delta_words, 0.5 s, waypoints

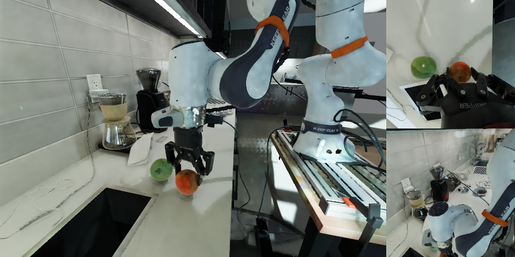R -13 293 381, 0 100 0, 88 0 -48, 67. Camera 340, 0 35 94, 100 0 0

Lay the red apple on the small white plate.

R right 1 up 40 away 1 tipaway 0 close 40
